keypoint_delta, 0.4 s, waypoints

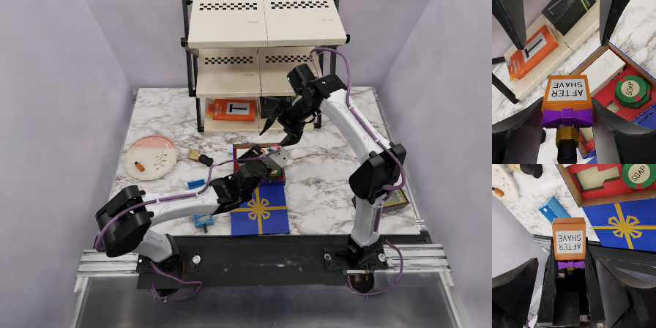R 82 701 508, -50 86 7, 77 48 -42, 63. L 35 745 470, 34 25 91, 75 50 -42, 46. Camera 929, 0 86 51, 100 0 0

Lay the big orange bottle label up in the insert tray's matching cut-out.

R499499497494496499500500494 L505495505501474506523490494
